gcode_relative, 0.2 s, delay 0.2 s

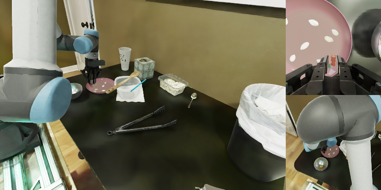R 398 313 46, -13 0 -99, -99 1 13, 19. Camera 117 -469 501, 56 60 -57, 76 -65 7

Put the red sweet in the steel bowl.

G91 G1 X-0.1 Y0.3 Z-1.5 A0.0 B0.0 C0.0 S16.8
